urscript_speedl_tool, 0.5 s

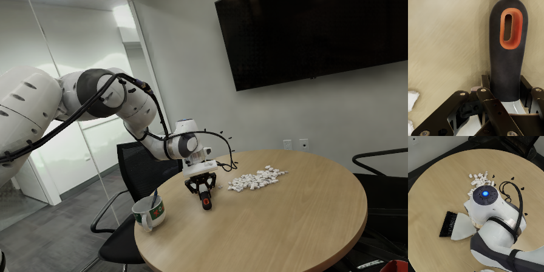R -118 496 885, 0 100 0, -99 0 -12, 38. Camera 514, -6 26 96, 97 24 0

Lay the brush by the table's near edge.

speedl(in_tool([0.032, 0.042, -0.108, 0.01, 0.00, 0.05]), a=5)
rq_move(255)
